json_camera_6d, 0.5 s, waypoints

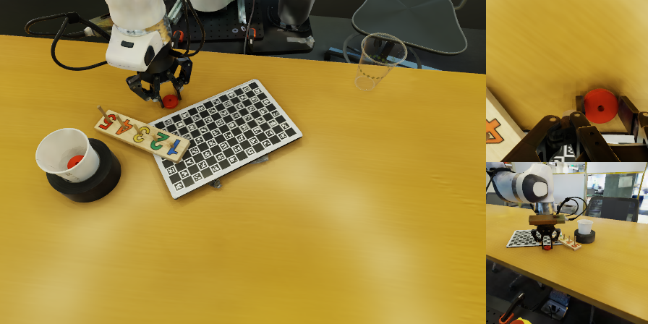R -171 -148 660, -1 44 90, 86 -45 23, 36. Camera 543, 1 -45 -90
{"arm": {"position": [-0.171, -0.148, 0.660], "rotation": [-0.511, -0.772, 0.378, 0.860, -0.454, 0.234], "gripper": 0.036}}

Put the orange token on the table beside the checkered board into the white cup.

{"arm": {"position": [-0.182, -0.175, 0.571], "rotation": [-0.476, -0.789, 0.390, 0.880, -0.423, 0.217], "gripper": 0.000}}
